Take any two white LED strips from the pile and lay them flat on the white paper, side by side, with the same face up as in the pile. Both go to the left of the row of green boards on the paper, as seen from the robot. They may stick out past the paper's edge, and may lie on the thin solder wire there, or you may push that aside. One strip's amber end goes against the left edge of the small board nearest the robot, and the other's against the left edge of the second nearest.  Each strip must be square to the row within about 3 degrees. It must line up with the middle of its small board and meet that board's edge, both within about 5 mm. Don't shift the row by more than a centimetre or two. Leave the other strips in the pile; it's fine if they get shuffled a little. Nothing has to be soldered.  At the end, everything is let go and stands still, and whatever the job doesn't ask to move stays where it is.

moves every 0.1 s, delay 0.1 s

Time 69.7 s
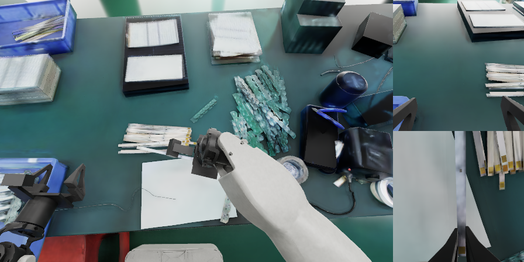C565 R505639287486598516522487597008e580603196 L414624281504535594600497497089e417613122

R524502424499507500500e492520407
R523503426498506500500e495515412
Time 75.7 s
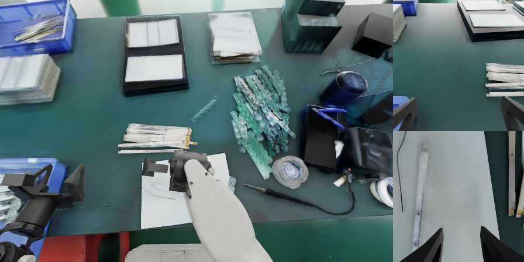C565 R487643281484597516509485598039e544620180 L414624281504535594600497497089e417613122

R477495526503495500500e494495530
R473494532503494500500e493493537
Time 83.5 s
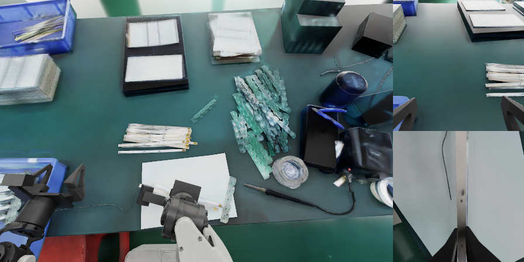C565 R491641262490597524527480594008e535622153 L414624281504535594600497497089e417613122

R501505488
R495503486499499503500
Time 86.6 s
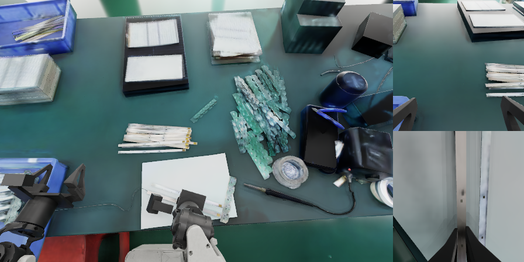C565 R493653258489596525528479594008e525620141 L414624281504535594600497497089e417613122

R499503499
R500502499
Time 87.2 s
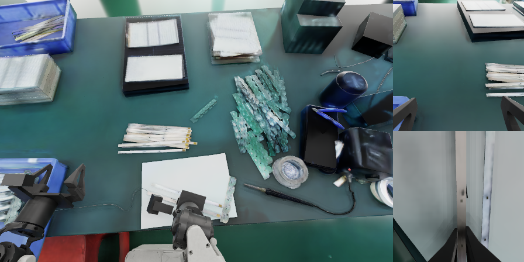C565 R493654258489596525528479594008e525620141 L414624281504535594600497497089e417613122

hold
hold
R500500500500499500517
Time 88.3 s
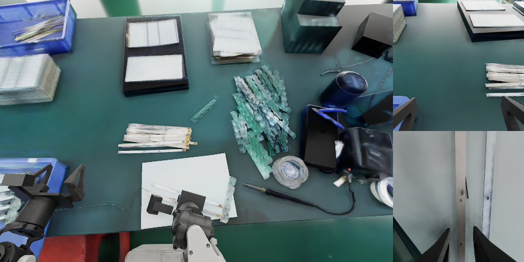C565 R492654257488596524528480594024e525620141 L414624281504535594600497497089e417613122

R502474505501500499540
R519463511503500499540
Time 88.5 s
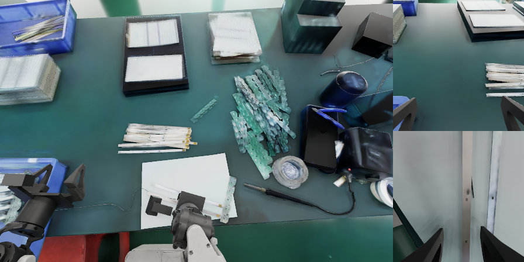C565 R492652256488597521527483595049e525620142 L414624281504535594600497497089e417613122

R535458516504500500532
R532470515504500499519
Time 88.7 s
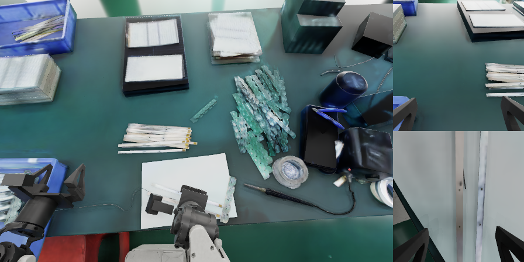C565 R496645257487597521528483595077e527621144 L414624281504535594600497497089e417613122

R516485510503500498507
R503493504
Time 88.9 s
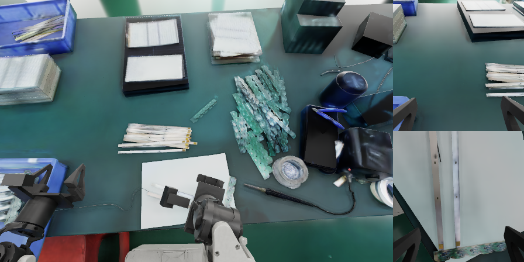C565 R503639261489597524528480594089e531621147 L414624281504535594600497497089e417613122

R504494504e510500504
R507494506e513500505
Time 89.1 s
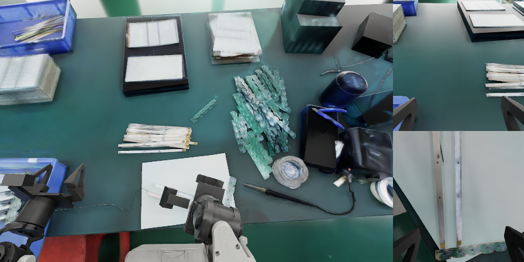C565 R503639260489597522527481594089e532621148 L414624281504535594600497497089e417613122

R508494506
R505496504
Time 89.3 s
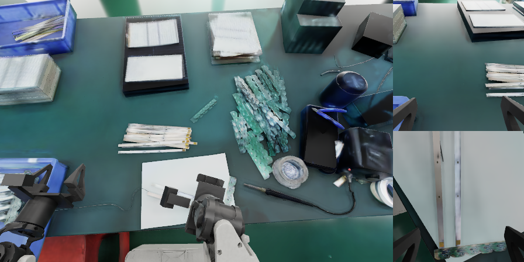C565 R504639260489597522527481595089e534621149 L414624281504535594600497497089e417613122

R501497503
R500496503
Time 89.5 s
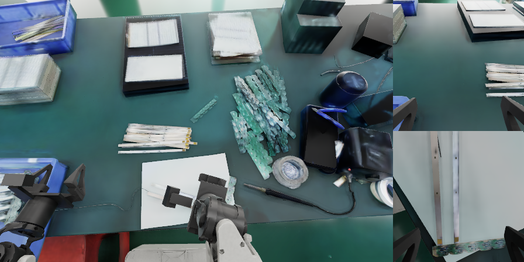C565 R505639260489597522527481595089e535621149 L414624281504535594600497497089e417613122

R500496503
R501496504
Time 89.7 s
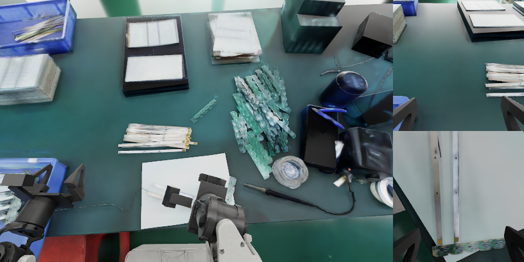C565 R505639261489597523527481594089e535621149 L414624281504535594600497497089e417613122

R501498503
R500499502
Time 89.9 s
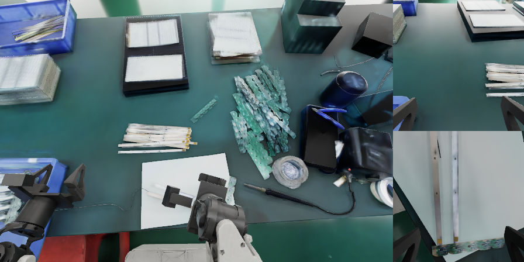C565 R505638261489597523527481594089e535621149 L414624281504535594600497497089e417613122

hold
hold
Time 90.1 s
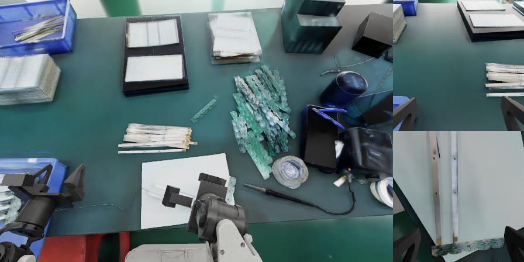C565 R505638261489597523527481594089e535621149 L414624281504535594600497497089e417613122

hold
hold
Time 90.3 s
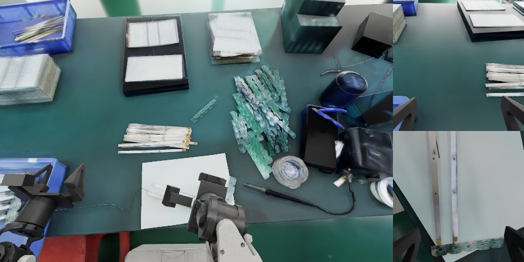C565 R505638261489597523527480594089e535621149 L414624281504535594600497497089e417613122

hold
hold
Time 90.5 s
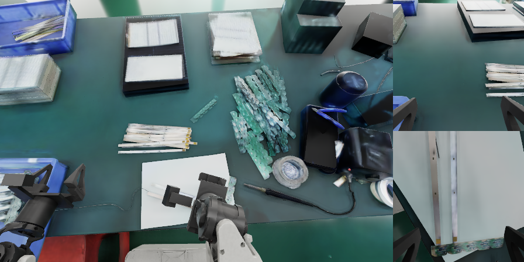C565 R505638261489597523527480594089e535621149 L414624281504535594600497497089e417613122

hold
hold
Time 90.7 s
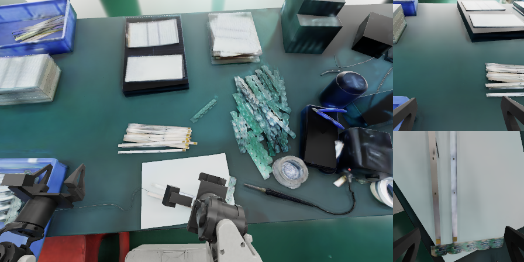C565 R505638261489597523527480594089e535621149 L414624281504535594600497497089e417613122

hold
hold
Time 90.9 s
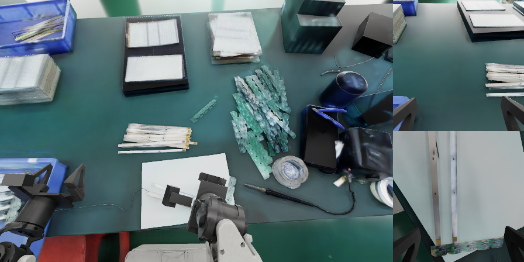C565 R505638261489597523527480594089e535621149 L414624281504535594600497497089e417613122

hold
hold
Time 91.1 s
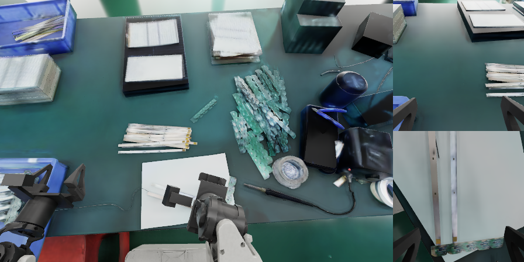C565 R505638261489597523527480594089e535621149 L414624281504535594600497497089e417613122

done
